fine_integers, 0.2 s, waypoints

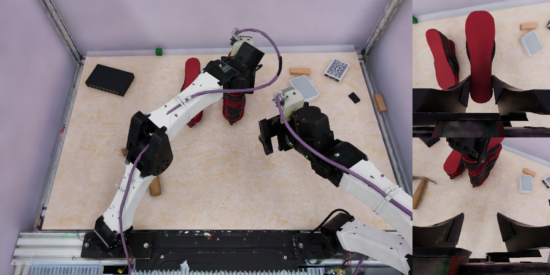R 278 -149 194, 77 37 -52, 43 -90 0, 87. L 462 -50 172, 72 -10 -69, -13 -99 0, 54. Camera -165 15 956, 49 3 -87, 1 -100 -3
27757,-14942,19435,-25061,-5620,-13998,8732,46211,-5015,17194,28313,-1918,12186,5370

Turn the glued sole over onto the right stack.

27778,-14797,19550,-24947,-5664,-14053,8760,46211,-5015,17195,28313,-1918,12186,3044
